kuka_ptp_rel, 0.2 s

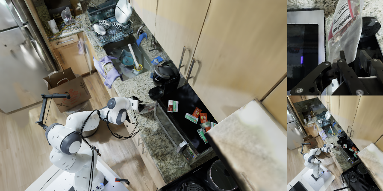R joints -56 -21 63 -145 -9 177 41, 597 58 223, 68 -18 -71, 31 95 5, 31. Camera -18 -451 1654, 40 33 -85, 66 -75 2

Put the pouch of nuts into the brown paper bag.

PTP_REL {A1 2.86, A2 3.78, A3 -3.46, A4 6.23, A5 4.25, A6 -10.69, A7 -3.65}
GRIP(30.7)
